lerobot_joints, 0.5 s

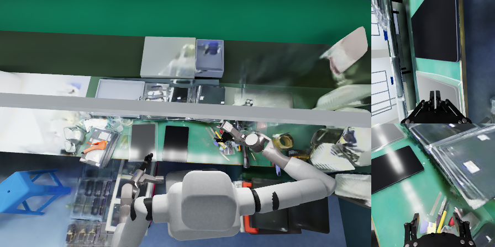R joints 27 80 -54 -124 57 28 8, 370 -163 114, 43 55 -72, 79 -61 0, 70. L joints 57 26 -17 -119 66 -23 -5, 286 267 44, 79 -37 -48, -48 12 -87, 3. Camera 59 50 1258, 33 -1 -95, -8 -100 -2
{"right_j1.pos": 26.6, "right_j2.pos": 79.8, "right_j3.pos": -54.4, "right_j4.pos": -123.9, "right_j5.pos": 56.9, "right_j6.pos": 27.8, "right_j7.pos": 8.2, "right_grip.pos": 99, "left_j1.pos": 56.7, "left_j2.pos": 26.2, "left_j3.pos": -16.5, "left_j4.pos": -119.1, "left_j5.pos": 65.5, "left_j6.pos": -23.1, "left_j7.pos": -4.7, "left_grip.pos": 4}

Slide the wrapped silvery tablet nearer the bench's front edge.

{"right_j1.pos": 26.6, "right_j2.pos": 79.8, "right_j3.pos": -54.4, "right_j4.pos": -123.9, "right_j5.pos": 56.9, "right_j6.pos": 27.8, "right_j7.pos": 8.2, "right_grip.pos": 100, "left_j1.pos": 47.5, "left_j2.pos": 32.2, "left_j3.pos": -21.0, "left_j4.pos": -119.4, "left_j5.pos": 53.8, "left_j6.pos": -18.6, "left_j7.pos": -25.1, "left_grip.pos": 5}
